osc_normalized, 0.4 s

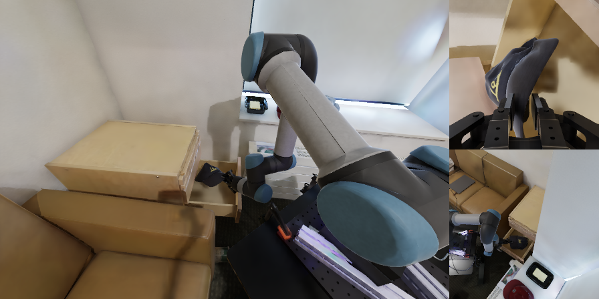R 518 70 -175, 85 6 -52, -52 -4 -85, 19. Camera 73 411 500, 62 -45 -64, -55 -83 5

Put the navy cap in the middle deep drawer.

[0.010, 0.055, -0.129, -0.009, 0.161, -0.001, 0.24]
